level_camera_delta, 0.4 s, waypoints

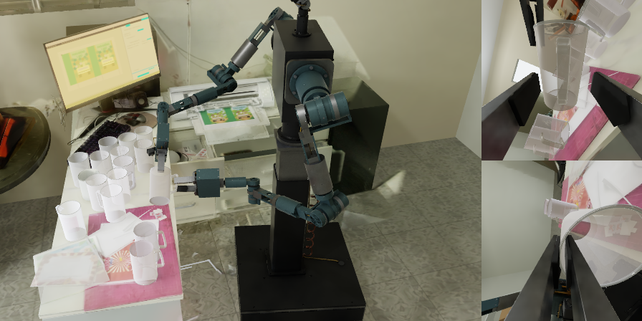R -297 1036 1464, 5 42 -91, -20 89 40, 5. L -233 1094 1438, -100 1 -6, -2 90 43, 58. Base. Camera 1222, 0 56 83, 100 0 0

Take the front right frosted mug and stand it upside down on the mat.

R500501501501500500495 L494500500500500500501 B500500500
